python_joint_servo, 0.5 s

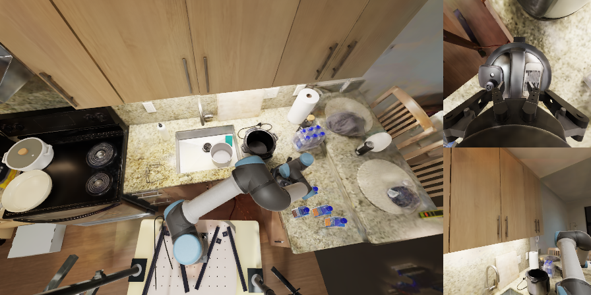R joints -245 -27 71 -133 -90 -127, 448 -633 107, 0 0 -100, 89 -46 0, 55. Camera 36 -145 1347, 45 0 -89, 0 -100 0
arm.servo_j([-4.269, -0.478, 1.233, -2.324, -1.573, -2.215])
arm.gripper.move(0.055)

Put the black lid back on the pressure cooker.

arm.servo_j([-4.268, -0.472, 1.230, -2.330, -1.573, -2.215])
arm.gripper.move(0.051)
